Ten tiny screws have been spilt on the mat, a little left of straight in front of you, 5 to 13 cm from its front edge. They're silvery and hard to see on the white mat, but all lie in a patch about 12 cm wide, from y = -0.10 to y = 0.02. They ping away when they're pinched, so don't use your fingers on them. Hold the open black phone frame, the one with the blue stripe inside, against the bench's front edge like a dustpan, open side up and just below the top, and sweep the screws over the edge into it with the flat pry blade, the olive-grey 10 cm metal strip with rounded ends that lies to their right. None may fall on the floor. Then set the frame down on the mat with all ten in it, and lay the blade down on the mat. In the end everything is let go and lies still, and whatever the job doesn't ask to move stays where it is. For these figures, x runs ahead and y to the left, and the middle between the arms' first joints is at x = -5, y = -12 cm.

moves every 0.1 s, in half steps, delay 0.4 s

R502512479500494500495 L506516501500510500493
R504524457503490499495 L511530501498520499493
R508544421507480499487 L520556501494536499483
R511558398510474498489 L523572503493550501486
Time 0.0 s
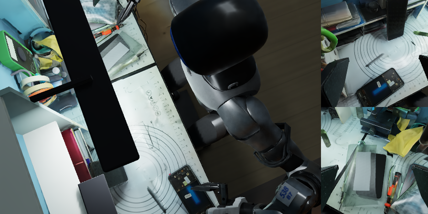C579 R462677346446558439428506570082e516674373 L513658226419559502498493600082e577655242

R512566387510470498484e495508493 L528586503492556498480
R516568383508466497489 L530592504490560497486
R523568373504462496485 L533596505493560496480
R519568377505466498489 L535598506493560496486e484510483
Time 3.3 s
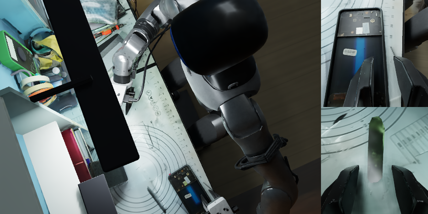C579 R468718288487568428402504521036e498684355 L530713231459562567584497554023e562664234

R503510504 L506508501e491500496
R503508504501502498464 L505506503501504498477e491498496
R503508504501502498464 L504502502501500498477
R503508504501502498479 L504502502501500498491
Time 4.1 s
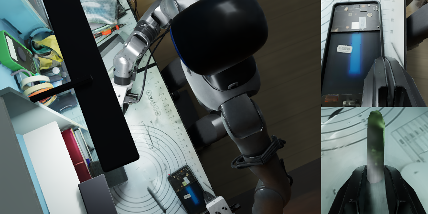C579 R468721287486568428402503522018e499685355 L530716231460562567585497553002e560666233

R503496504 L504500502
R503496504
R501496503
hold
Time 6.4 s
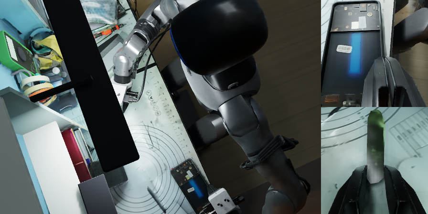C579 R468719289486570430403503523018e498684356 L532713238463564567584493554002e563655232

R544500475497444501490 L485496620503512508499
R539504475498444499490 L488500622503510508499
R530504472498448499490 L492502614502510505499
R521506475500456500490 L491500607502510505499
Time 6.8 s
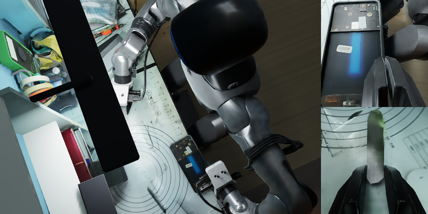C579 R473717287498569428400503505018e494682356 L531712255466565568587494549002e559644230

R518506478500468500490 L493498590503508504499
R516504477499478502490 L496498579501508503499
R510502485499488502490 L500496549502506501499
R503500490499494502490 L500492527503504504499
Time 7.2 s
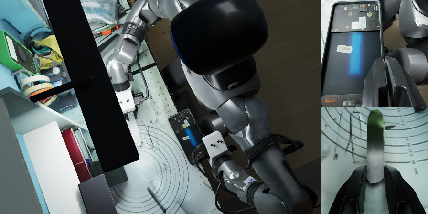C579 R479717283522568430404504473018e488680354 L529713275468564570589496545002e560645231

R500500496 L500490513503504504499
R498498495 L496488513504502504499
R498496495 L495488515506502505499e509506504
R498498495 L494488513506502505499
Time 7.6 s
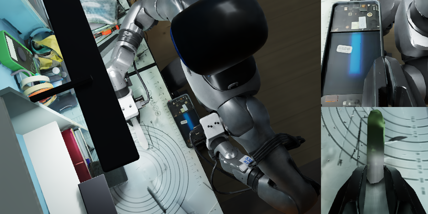C579 R481718280530568434408504462018e485679350 L529714285470565570590496543002e565651233

R499498497 L496490509504502504499
L497492505
L497496505
hold
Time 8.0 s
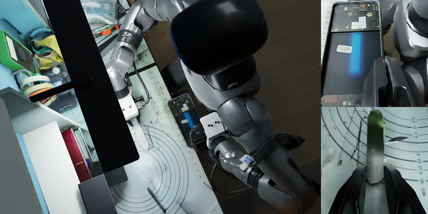C579 R481718280531568434408504461018e485679350 L529714285470565570591496542002e566651233

hold
hold
hold
R500504500 L512504504
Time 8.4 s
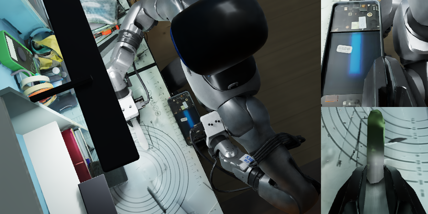C579 R481717279531568434408503461018e485679350 L528713286470563572591497541002e566651233

R500508500 L524506510499502502499
R500514500 L533508514501504503499
R500516500503500499490 L535510515
R502516501 L524516510
R501514503 L513520504
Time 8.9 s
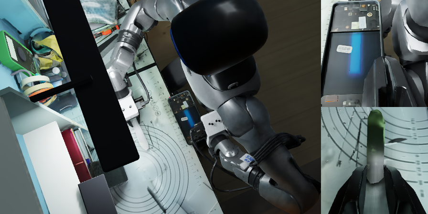C579 R481718279531568433408503461018e485679350 L530713287470563572591497541002e567651234

R500510500502502501490 L506524501
R500510500 L509524500
R502512501 L504518500
R501512503 L504514497
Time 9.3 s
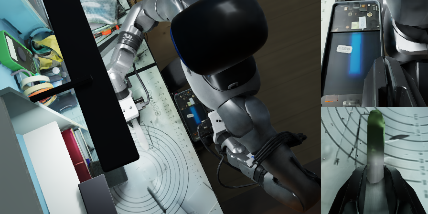C579 R481720279531569434408503460018e485680349 L533715289469562572592499540002e569652235

R502510501 L498512495500498496499
R501510503 L496510491498496495499
R501508503 L497508492498496495499
R500508504 L499508493498496495499
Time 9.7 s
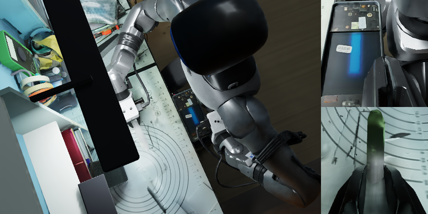C579 R481721279531569434408503460018e485680349 L533717289469561573592500540002e570656237

R502508505 L499508493
R500510504 L501506494
R500508504 L501506494
R500508504 L501506494
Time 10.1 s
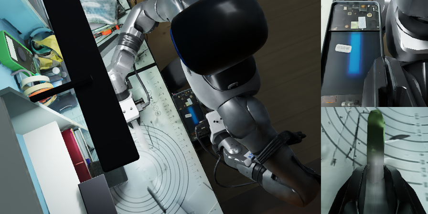C579 R481721279531568434408502460018e485680349 L532718289470561573592499539002e570657237

R500508504 L501506494
R500508504 L503506495
R502508505 L503506495
R502508505 L502504496
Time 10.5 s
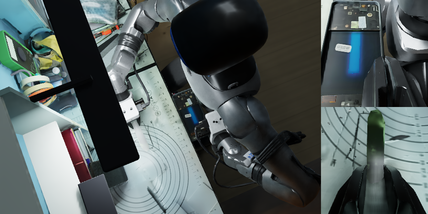C579 R481721279531568434408502460018e485680349 L532718289470561574592498539002e570657237

R502508505 L502504496
R502508505
R502508505
R499508506
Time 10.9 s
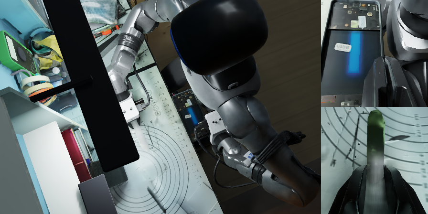C579 R481721278531568434408502460018e485680349 L532718289470561573592498540002e570657237

R502508505
R501508507
R501508507 L505500503
R501508507 L511500505
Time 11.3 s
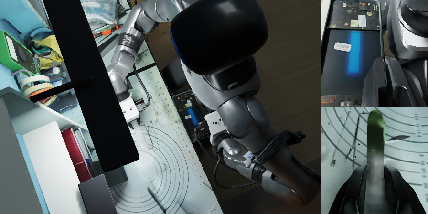C579 R481721278531568434408502460018e485680349 L532719289470562572591497540002e570657237

R499508506 L511502505
R499508506 L511504505
R501508507 L508502506
R501508507 L506502505
R501508507 L504500504
R499508506 L505500503
R499508506 L505500503
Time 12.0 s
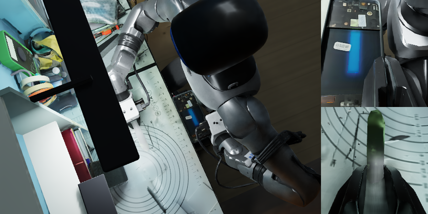C579 R481721278531568434408502460018e485680349 L533719288468562572591498542002e571657237

R501508507 L504500504
R501508507 L504498504
R501508507 L503498504
R501508507 L503498504
R501508507
R499508506
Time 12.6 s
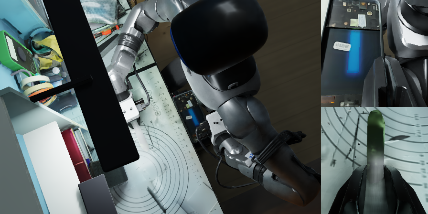C579 R481721278531568434408502460018e485680349 L533719288468562572591498542002e571657237

R501508507
R501508507 L496494504
R501508507 L494494504
R501508507 L496494503
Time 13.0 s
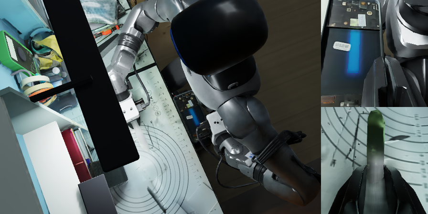C579 R481721278531568434408502460018e485680349 L534720288470563571591498541002e571657237

R499508506 L496496503
R499508506
R501508507
R501508507
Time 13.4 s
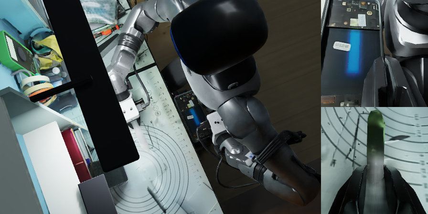C579 R481721278531568434408502460018e485680349 L534720289470563572591497541002e571657237

R501508507
R499508506 L498500499502500496498
R499508506 L500500500504500493498
R501508507 L500502500505500489498
R501508507 L500502500504498487498
R501508507 L500502500504498487498
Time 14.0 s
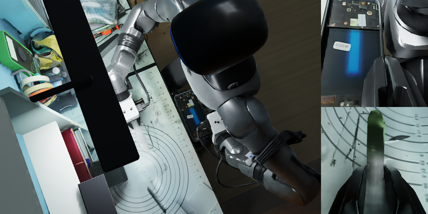C579 R481721278531568434408502460018e485680349 L534719289470562572591497540002e571657237

R501508507 L502502501504498487498
R502508505 L500500500506498487498
R500508504 L500500500507498486498
R499508506 L500500500504498491498
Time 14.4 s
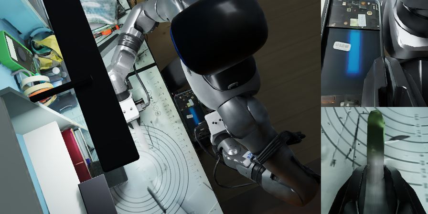C579 R481721278531568434408502460018e485680349 L534719289473562574591492540002e570658237

R502508505 L501502498503498495498
R501508507
R501508507
R502508505
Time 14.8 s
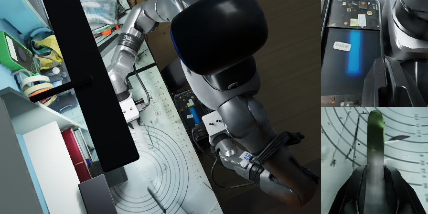C579 R481721278531568434408502460018e485680349 L534719289477561576590484540002e570658237

R502508505
R499508506
R502506505
R502508505
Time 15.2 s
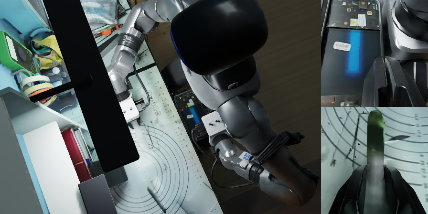C579 R481721278531568434408502460018e485680349 L534719289478561576590483540002e569658237

R501508507
R500506504
R500506504
R501508507
R502508505 L498500499
R500506504 L495500497
R499508506 L493500496
R501508507 L493500496
R502506505 L495500497
R501508507 L493502496
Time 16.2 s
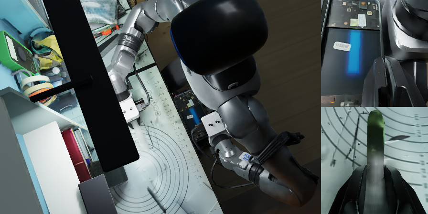C579 R481721278531568434408502460018e485680349 L534720289478561576590482540002e569658237

R502508505 L493502496
R500508504 L495500497
R502506505 L496500498
R502508505 L496500498
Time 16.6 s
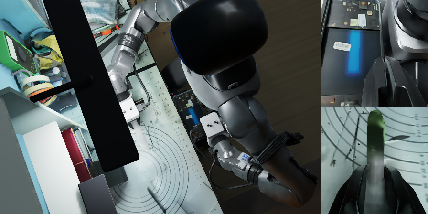C579 R481721278531568434408502460018e485680349 L533719289478560577590482540002e569659236

R502508505 L495500497
R501508507 L495500497
R501508507 L496500498
R500506504
R499508506
R501508507
R501508507
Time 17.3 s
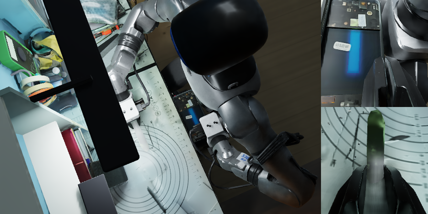C579 R481721278531568434408502460018e485680349 L533719289479560577590481539002e569659236

R499508506
R501508507
R499502511
R495496515
R496500513
R496508509
R510510512503500499490
R523508516503498499490
R544508529504494500490
R562508538505490498490
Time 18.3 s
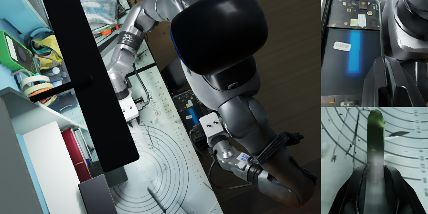C579 R480721280530569434408502460018e485680350 L533719289479561577590481540002e569659236

R569506541505490498490
R571506542505490498490
R572506543505490498490
R572506545505490498490
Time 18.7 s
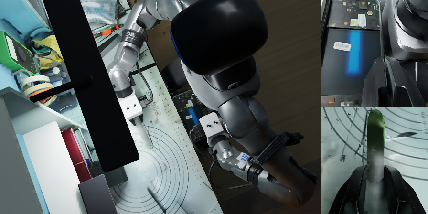C579 R484721282530568434409501459018e487680352 L533719289479561577590481540002e569659236

R572506545505488498490
R571506546505488498490
R570506548505488498490
R571506551505490498490
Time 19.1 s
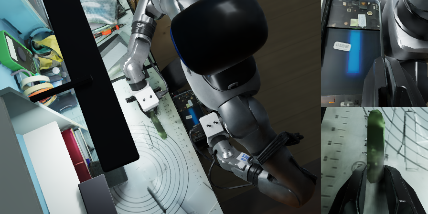C579 R495721288533569436411500455018e492679359 L533719289479561577590481540002e569659236

R549502536505492498490e530490526
R530498521504494497490
R502488505504498497490
R485478499
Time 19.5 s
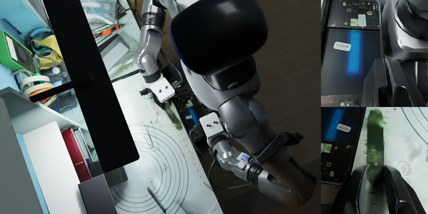C579 R506721294536570438414500450018e497677365 L533719289479561577590481540002e569659236

R466480465502502496490
R455484433500504496490
R450494417501508494490
R447502422504510496490
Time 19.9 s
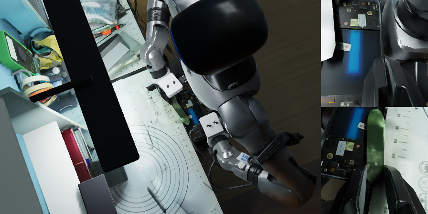C579 R509720298537571441415501448018e499677366 L533719289479561577590481540002e569659236

R447504427503508495490
R448502429503508495490
R455502437503506495490
R461500445
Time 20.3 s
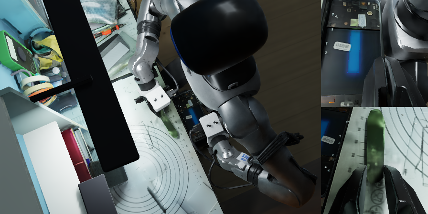C579 R500718285535571439413500450018e492681356 L533719289479561577590481540002e569659236

R478500469
R491496487
R501492494
R501490494
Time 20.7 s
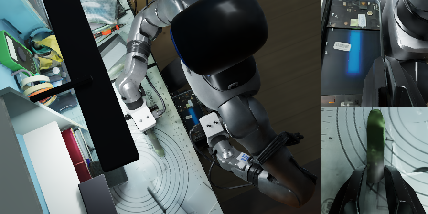C579 R491718273533572439411502455018e487683343 L533719289479561577590481540002e569659236

R501490494
R503488495
R502490496
R502492496
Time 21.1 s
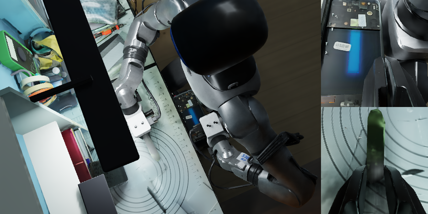C579 R488720271533573439410503456018e485682340 L533719289479561577590481540002e569659236

R502496496
hold
hold
hold
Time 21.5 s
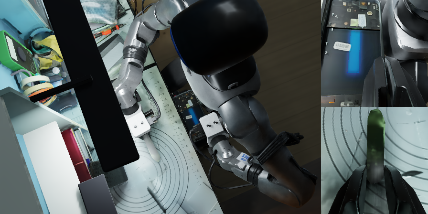C579 R489719270533572439411503455018e485682340 L533719289479561577590481540002e569659236

R503508499
R504516497
R503522499
R504526502
R515520510
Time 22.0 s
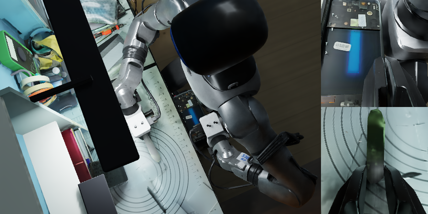C579 R489718270534571438411503455018e485682340 L533719289479561577590481540002e569659236

R525514517502496501490
R546508529501490503490
R558508540503486504490
R568506547504484502490
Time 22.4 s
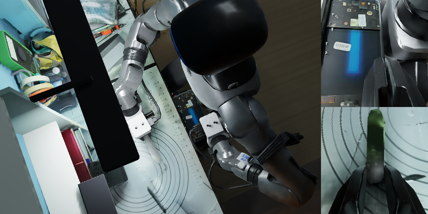C579 R489720270535570438411503454018e486683340 L533719289479561577590481540002e569659236

R569506550504484502490
R571506551504484502490
R570508553504484502490
R569506555504484502490
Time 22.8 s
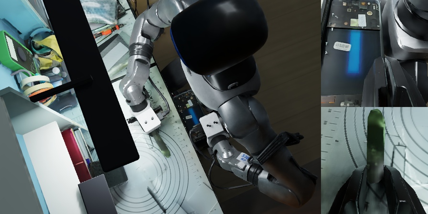C579 R497721274537570439414502450018e489684344 L533719289479561577590481540002e569659236

R568506556504484500490
R547502539503490499490
R526498520
R503488504
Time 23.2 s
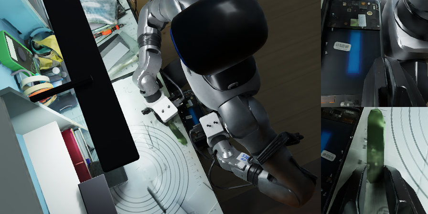C579 R508721282542571443419502442018e492684351 L533719289479561577590481540002e569659236

R487480498
R446484509503514499490
R414492520502530496490
R392500529502540496490
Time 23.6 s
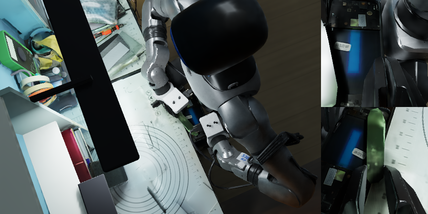C579 R514720288545571446422502437018e494682356 L533719289479561577590481540002e569659236

R386500528499542497490
R387500529501540498490e511490523
R391502530501538498490e509494513
R403504528501532498490
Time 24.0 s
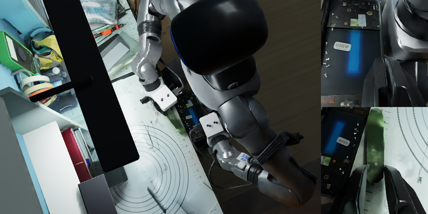C579 R503717289539572442416502446018e492680358 L533719289479561577590481540002e569659236

R415504527501524498490
R449506521501514498490
R476504513503508499490
R494504508
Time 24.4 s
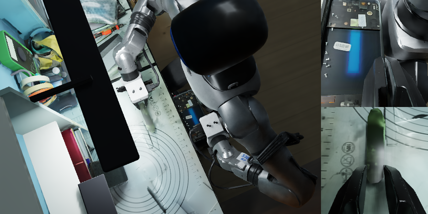C579 R484717293525571435406501466018e493678361 L533719289479561577590481540002e569659236

R498506508
R497504505
R497504505
R498502504
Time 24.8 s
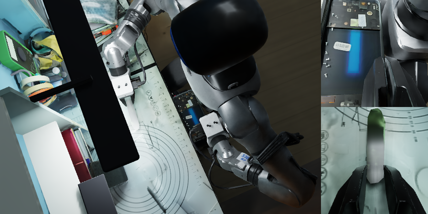C579 R476717295520571433404502474018e492678362 L533719289479561577590481540002e569659236

R498502504
R498502504
hold
hold
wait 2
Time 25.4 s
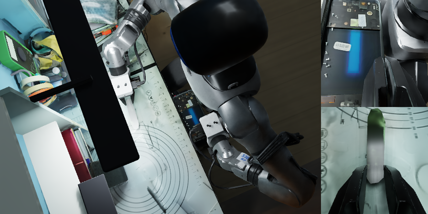C579 R476717296519572433403502474018e492677362 L533719289479561577590481540002e569659236

R502506501 L507500504
R502510501 L515498505
R500514500 L515492505
R503516499 L514484507
R503518499 L512478508
R503516499 L511476510502504496498
R503512499 L512476508503504495498
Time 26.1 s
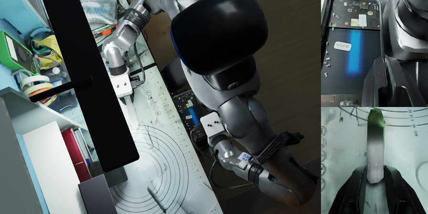C579 R475718296520572433403503475018e492677362 L533719289477561576590483541002e569658236

R503508499 L511476510505502494498
R503506499 L500478504505502494498
R503506499 L493478501506504492498
R503504499 L477486493504504491498
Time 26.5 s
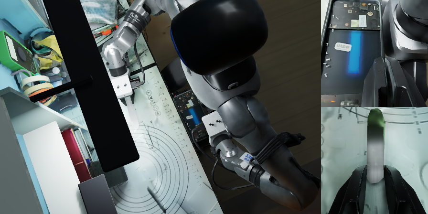C579 R476720296520571433403503474018e493678361 L533716288476562575590485541002e568655235

R503504499 L465496485505504489498
R502504501 L458500481505504489498
R502504501 L462506479504504487498
L464508478503504486499
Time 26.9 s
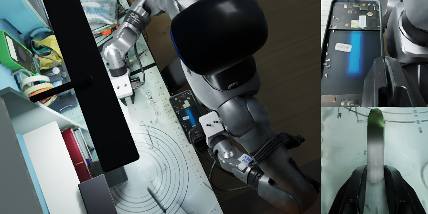C579 R476720296520571433403503474018e493678361 L529713287474562574590487542002e566653233

L462508477504504487498
L473514482504504484498
L487520487504502484499
L507522495503504486499
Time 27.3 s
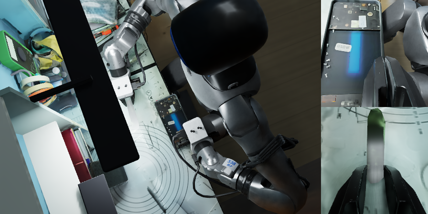C579 R476721296520571433403502474018e493678361 L517712283473561575590488542002e563657233

L517518497504504488499
L518516500503504490499
L517512502502506492499
L516510504502506492499
